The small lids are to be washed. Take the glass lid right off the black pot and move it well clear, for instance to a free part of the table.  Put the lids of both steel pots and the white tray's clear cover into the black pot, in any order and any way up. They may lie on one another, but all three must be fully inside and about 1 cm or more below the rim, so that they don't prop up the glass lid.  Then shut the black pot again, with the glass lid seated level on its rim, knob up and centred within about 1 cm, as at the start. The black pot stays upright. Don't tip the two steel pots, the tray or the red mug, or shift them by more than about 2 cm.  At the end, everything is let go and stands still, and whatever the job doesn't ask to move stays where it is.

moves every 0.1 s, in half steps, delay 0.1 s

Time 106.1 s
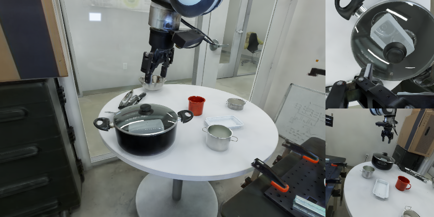C527 R496546393487599511446503416081e600430337

R496502499495494502500
R494502500497494503500
R493500502
R493500502
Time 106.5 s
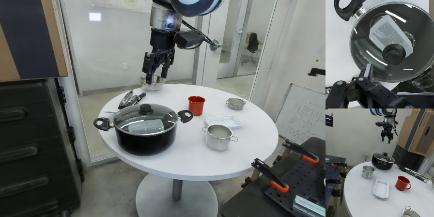C527 R497547393487599509448501415081e600430337

R494500500
R493502502
R493502502
R495502502
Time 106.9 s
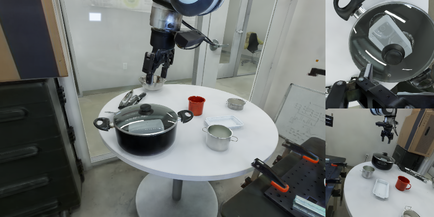C527 R496547393486599509449501414081e600430337

R495502502
R495502502
R495502502
R495502502
R495500502
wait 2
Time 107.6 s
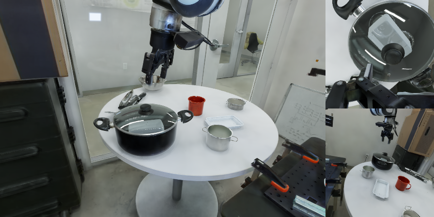C527 R496547393486599509449500414081e600430338

hold
hold
hold
hold
